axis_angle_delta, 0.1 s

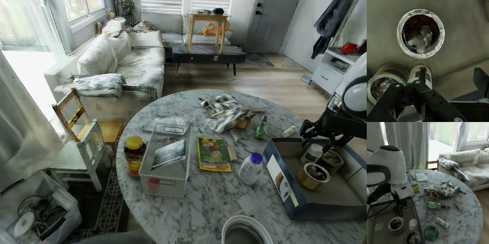R 425 -208 141, 1 1 -100, 87 50 1, 67. Camera 366 465 595, 61 -49 -63, -60 -80 5

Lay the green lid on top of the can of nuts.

position: 1.9 -4.7 0.8; rotation: -0.03 0.03 1.00 13.6; gripper: 8.8
